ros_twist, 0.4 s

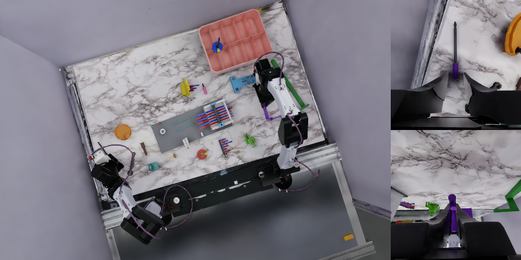R 324 -319 60, -21 1 -98, -1 -100 -1, 14. L 271 464 21, 64 23 -73, 34 -94 0, 37. Camera 228 49 1462, 5 -1 -100, -29 -96 0

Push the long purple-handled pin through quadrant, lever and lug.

right_twist: {linear: {x: 0.000, y: 0.000, z: 0.000}, angular: {x: 0.00, y: 0.00, z: 0.00}}
right_gripper: {position: 0.000}
left_twist: {linear: {x: 0.000, y: -0.002, z: -0.001}, angular: {x: 0.00, y: 0.00, z: 0.00}}
left_gripper: {position: 0.033}
